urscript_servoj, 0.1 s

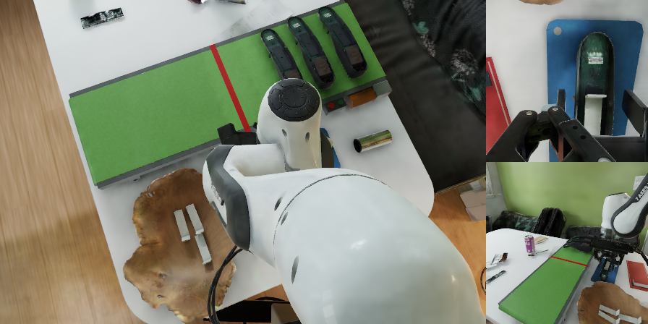R joints 25 21 -11 -134 10 156 74, 495 111 58, -2 -1 -100, 93 36 -2, 62. Camera 298 178 854, 24 0 -97, 5 -100 1
servoj([0.4407, 0.3701, -0.1961, -2.3432, 0.1711, 2.7211, 1.2929])
rq_move(77)

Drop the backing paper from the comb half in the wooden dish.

servoj([0.4357, 0.3776, -0.1902, -2.3450, 0.1737, 2.7396, 1.2969])
rq_move(76)
